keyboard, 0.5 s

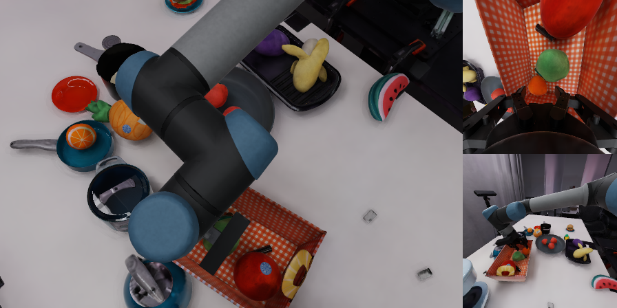R -51 683 230, 9 92 38, -57 36 -74, 65. Camera 753, 0 89 45, 100 0 0

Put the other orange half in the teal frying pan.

> d2 f25 w10 x1
